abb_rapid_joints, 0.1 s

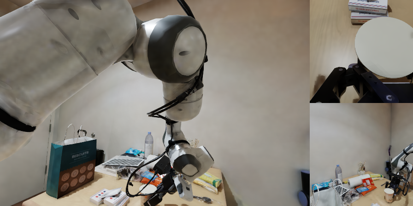R joints -54 46 32 -114 22 129 46, 520 -60 56, -2 72 -69, 100 3 0, 61. Camera -32 -297 450, 92 38 8, 38 -93 3
MoveAbsJ [-54.0,45.9,32.5,-113.6,22.4,128.9,45.6], vmax, fine, tool0;
g_MoveTo 61.3;

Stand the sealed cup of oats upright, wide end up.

MoveAbsJ [-53.1,47.3,31.6,-111.9,21.3,128.5,45.8], vmax, fine, tool0;
g_MoveTo 88.2;
